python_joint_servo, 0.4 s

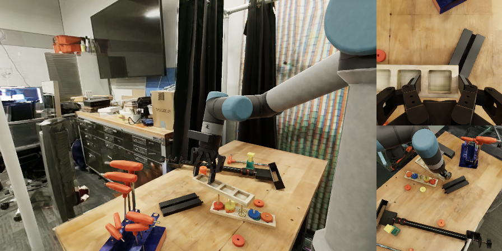R joints -205 -89 115 -108 -75 -118, 471 -2 127, -1 29 -96, 100 4 0, 58. Camera 84 462 465, 68 -69 -24, -71 -70 -2
arm.servo_j([-3.580, -1.549, 2.002, -1.882, -1.309, -2.063])
arm.gripper.move(0.058)

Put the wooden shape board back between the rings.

arm.servo_j([-3.505, -1.857, 2.452, -2.198, -1.271, -1.458])
arm.gripper.move(0.018)
